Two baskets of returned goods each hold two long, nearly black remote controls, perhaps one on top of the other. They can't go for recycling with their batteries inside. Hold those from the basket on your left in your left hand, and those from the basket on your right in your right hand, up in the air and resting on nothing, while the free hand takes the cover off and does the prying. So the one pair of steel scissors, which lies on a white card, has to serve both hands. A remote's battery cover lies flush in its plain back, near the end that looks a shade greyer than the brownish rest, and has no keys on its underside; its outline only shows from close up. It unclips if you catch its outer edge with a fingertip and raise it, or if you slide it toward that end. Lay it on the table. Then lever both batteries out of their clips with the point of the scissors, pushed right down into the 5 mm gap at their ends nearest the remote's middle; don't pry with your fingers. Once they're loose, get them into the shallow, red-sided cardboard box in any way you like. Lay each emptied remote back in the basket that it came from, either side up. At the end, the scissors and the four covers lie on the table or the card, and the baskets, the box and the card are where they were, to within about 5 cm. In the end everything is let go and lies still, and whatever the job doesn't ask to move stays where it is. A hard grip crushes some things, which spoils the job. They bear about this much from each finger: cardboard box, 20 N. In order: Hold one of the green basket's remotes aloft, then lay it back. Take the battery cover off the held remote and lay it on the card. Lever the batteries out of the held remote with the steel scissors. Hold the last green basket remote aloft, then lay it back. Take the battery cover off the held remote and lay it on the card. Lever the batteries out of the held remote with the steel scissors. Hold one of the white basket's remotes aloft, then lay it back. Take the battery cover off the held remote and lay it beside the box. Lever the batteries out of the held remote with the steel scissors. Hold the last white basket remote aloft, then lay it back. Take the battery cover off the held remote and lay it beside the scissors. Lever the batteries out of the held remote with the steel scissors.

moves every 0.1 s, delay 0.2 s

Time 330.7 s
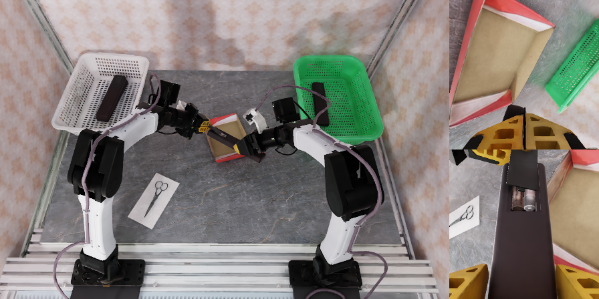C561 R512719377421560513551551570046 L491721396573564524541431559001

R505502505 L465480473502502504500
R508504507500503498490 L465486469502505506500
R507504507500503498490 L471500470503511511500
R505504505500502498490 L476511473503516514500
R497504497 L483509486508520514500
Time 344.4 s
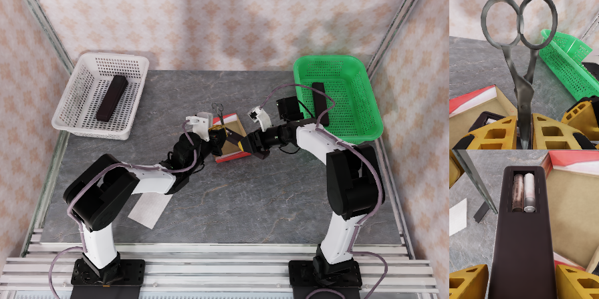C561 R516721380425563519556548567047 L502709389553521582582460458010

R490493490499495505490 L511480500505501491491
R490493490499495505490 L510479500505501491491
R490493490499495505490 L510479500505502491491
R490493490498495505490 L510479499505502492491
R490494490498495504490 L510480499505502492491
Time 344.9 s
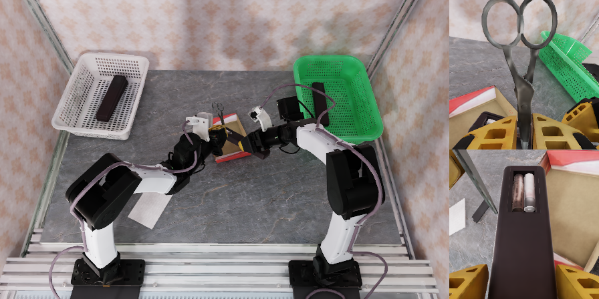C561 R517721381425563519557548567047 L502709389553520583581459458010

R490494490498495504490 L510480499505502492491
R490493490498495504490 L509478497505502492491
R490494490498495504490 L506477495505502493491
R490494490498495504490 L502472490506502494491
R490494490499495504490 L498468486506502494491
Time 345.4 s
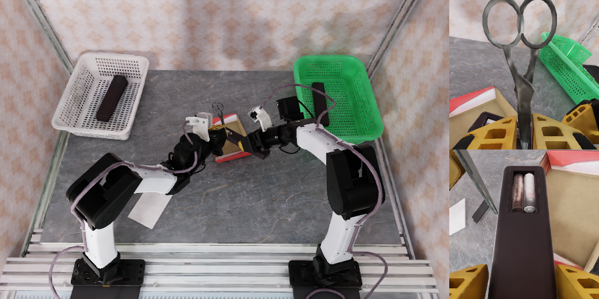C561 R517721381425563519557548567047 L502709389552519583581458459010

R491494491499495504490 L499453489506503497491
R494495494500496503490 L502438494507503500491
R499497498 L506445499506503501491
R510503508501504496490 L508459502505503501491
R516506514502507494490 L507484501503502501491
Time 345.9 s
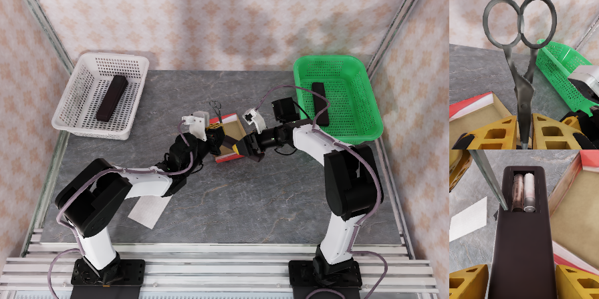C561 R510718375418557509546554571047 L501701387553516584580458457010

R516506514502507494490 L507501500501502501491
R513505513502507494490 L508505501501502499491
R509505510502505494490 L508508502
R505504507502504495490 L506502502503501497491
R503502505501503497490 L506495501504501495491
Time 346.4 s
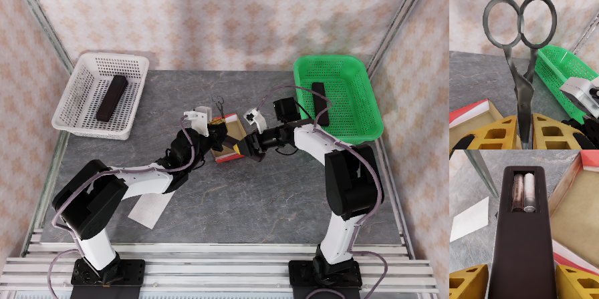C561 R512718376419557511547554570047 L503700388553517583581459457010

R502500504 L506491501505501494491
R500499502 L505493501504501494491
R500498501 L504495501503501495491
R499497501 L504495500503501495491
R499497501 L504494500503501495491
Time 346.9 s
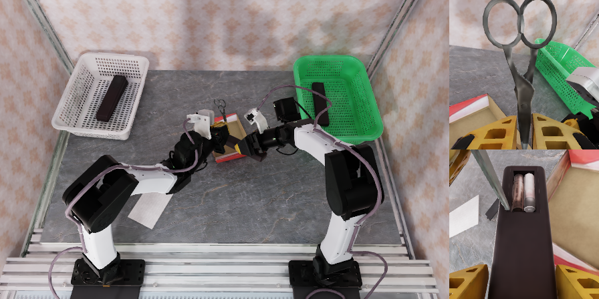C561 R513720377422561513551551569047 L504705389553517583580458457010

R499497501 L503493499503501496491
R499497501 L503492498503501496491
R499498501 L502490498503501496491
R499497501 L502491498502501497491
R499498501 L501492498502501497491
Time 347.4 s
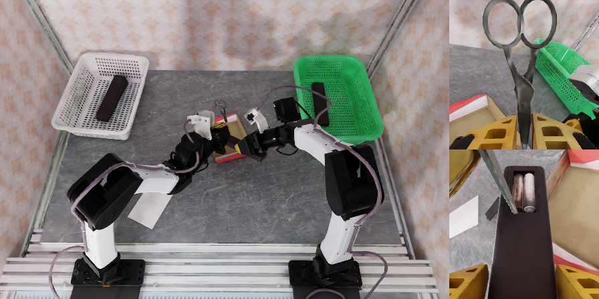C561 R513720377422561513551551569047 L505705389554515583579457457010

R499498501 L501493498502501498491
R499498501 L501493499502501498491
R499498501 L501494499
R499498501 L501495499
R499498501 L501496499
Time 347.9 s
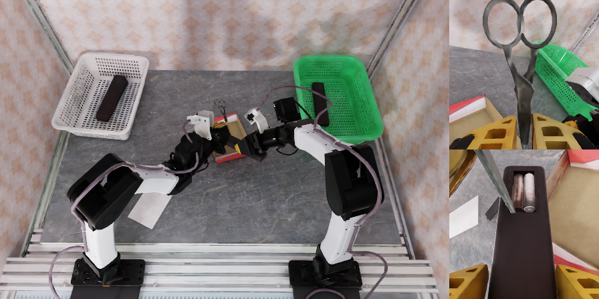C561 R513720377422561513551551569047 L505704389554514583579456456010

R499498500 L501497499
R499498500 L500498499
hold
hold
L500498500
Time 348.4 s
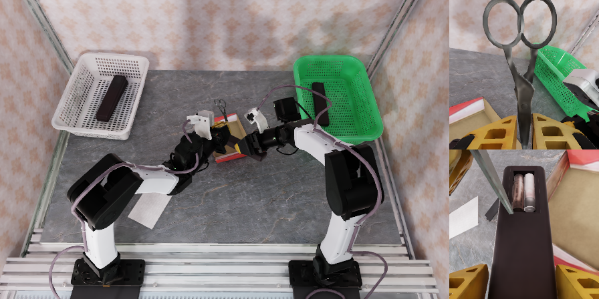C561 R513720377421560514551551569047 L505704389554513583578456456010

L500497500
L500497500
L500497500
L500497500
L500498500
L500498500
L500498500
L500498500
L500498500
L500498500
L500498501
hold
L500498500
L500499500500500501491
L500500500501500502491
L499504500501501505491
L499507500502501508491
L499510500502501511491
L499512500501501512491
L498515499499501511491
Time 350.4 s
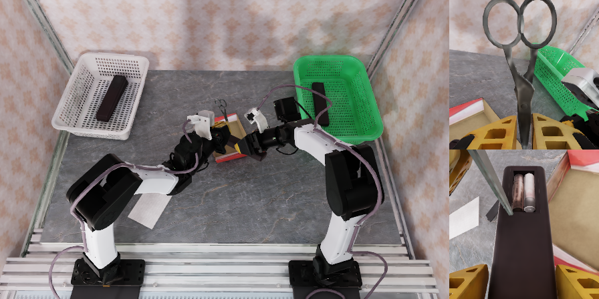C561 R513719377421560514551551569047 L505703389555512583578458454010

L498516499498501510491
L498516499499501510491
L498515499499501511491
L498514499501501513491
L498514499503502515491
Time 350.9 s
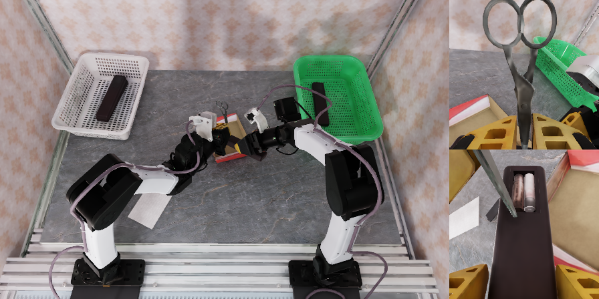C561 R513719377421560514551551569047 L505706389554516582581465453010

L498512500504502516491
L498511500505502517491
L497513500505502517491
L497514500504502517491
L497516499501501514491
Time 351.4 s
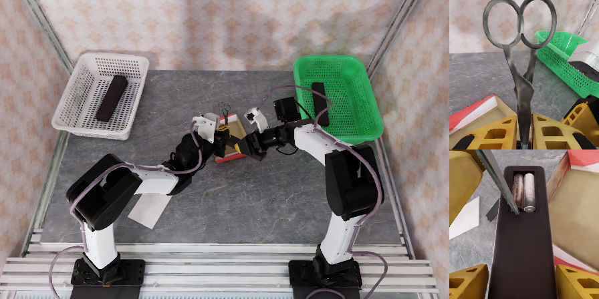C561 R513719377421560514551551569047 L505707388554518582583477450010

L497517499498500510491
L497515499496500506491
L497514499495499504491
L498512500496499503491
L498511500496499503491
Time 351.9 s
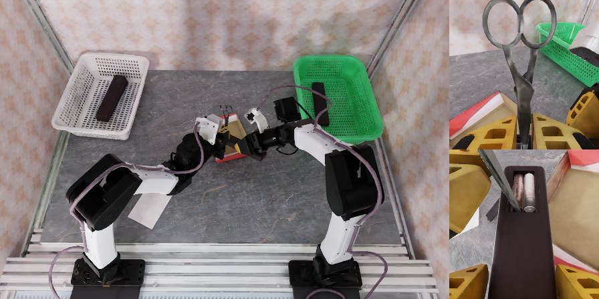C561 R513719377421560514551551569047 L505709388554521581584486448010

L498510500497499503491
L498510500497499503491
L497510500497499503491
L498510500497499503491
L498509500497499502491
L498508500498499502491
L498508500498499502491
L498507500498499502491
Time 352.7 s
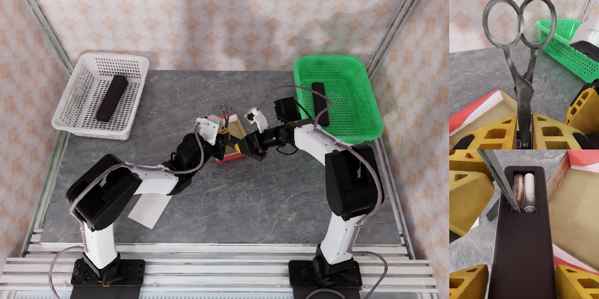C561 R513719377421560514551551569047 L505710388554523581584486448010

L498507500498499502491
L498507500498499502491
L498507500
L498507500
L498507500
L498506500
L498506500
L498506500
L498506500
L498506500
